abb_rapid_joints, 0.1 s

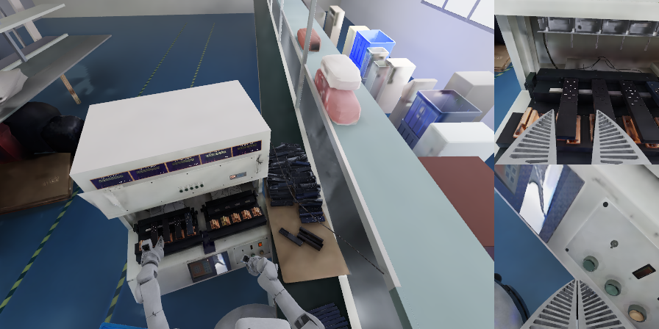R joints -42 0 -36 -79 -44 -45 41, 485 63 -116, 36 30 -88, 89 -40 22, 0. L joints 62 9 -36 -116 -11 52 -10, 516 585 114, 78 32 -53, 38 -92 1, 56. Camera -41 20 1322, 69 4 -72, 4 -100 -2
T_ROB_R: MoveAbsJ [-42.4,0.3,-36.5,-79.4,-44.2,-45.3,40.8], vmax, fine, tool0;
T_ROB_R: g_MoveTo 0.0;
T_ROB_L: MoveAbsJ [62.4,9.1,-36.2,-116.0,-10.6,52.2,-10.2], vmax, fine, tool0;
T_ROB_L: g_MoveTo 55.8;

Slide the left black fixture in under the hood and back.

T_ROB_L: MoveAbsJ [63.8,13.2,-41.0,-109.6,-11.6,47.3,-14.9], vmax, fine, tool0;
T_ROB_L: g_MoveTo 56.6;
